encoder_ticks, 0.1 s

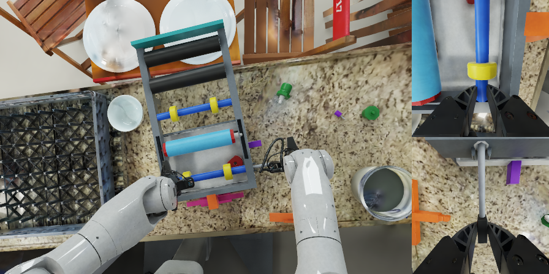R joints -127 62 84 -96 53 -10 44, 404 -361 92, 0 0 -100, 98 20 0, 16. L joints 125 95 -124 -108 -120 34 -22, 328 10 99, 0 -1 -100, -98 -21 0, 22. Camera 476 -204 1101, 0 12 -99, 1 -99 -12
601,2756,3006,955,2653,1930,2554,16,3473,3134,638,815,677,2439,1792,22

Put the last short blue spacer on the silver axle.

601,2756,3006,955,2653,1930,2554,0,3477,3135,639,814,675,2436,1797,0
